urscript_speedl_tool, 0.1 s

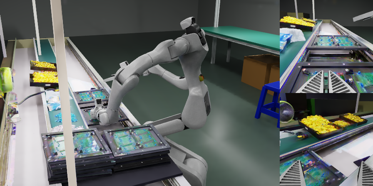R -247 698 2250, -86 33 38, 40 -2 92, 118. L -307 799 1846, -32 27 91, 94 0 34, 7. Base. Camera 806, 0 34 94, 100 0 0

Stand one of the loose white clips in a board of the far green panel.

speedl(in_tool([0.000, 0.000, 0.000, 0.00, 0.00, 0.00]), a=5) # right
rq_move(5) # right
speedl(in_tool([-0.013, -0.004, 0.007, 0.00, 0.00, 0.00]), a=5) # left
rq_move(255) # left
set_base([0.000, 0.000, 0.00])
